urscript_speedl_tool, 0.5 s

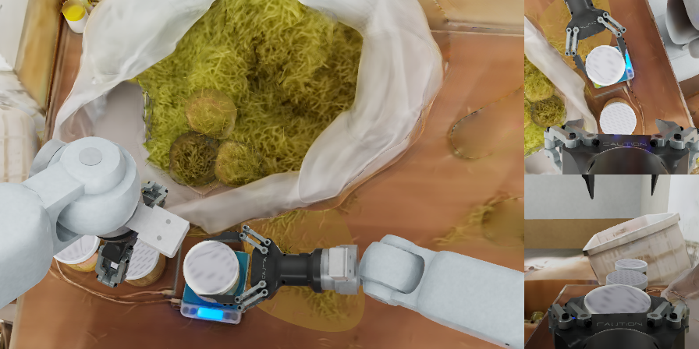R -91 1117 187, -98 20 6, 6 0 100, 87. L -168 980 198, 0 100 0, -43 0 -90, 101. Camera 1250, 0 96 29, 100 0 0

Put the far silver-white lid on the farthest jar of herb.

speedl(in_tool([0.000, 0.001, -0.001, 0.00, 0.00, 0.00]), a=5) # right
rq_move(0) # right
speedl(in_tool([0.000, 0.000, 0.000, 0.00, 0.00, 0.00]), a=5) # left
rq_move(0) # left
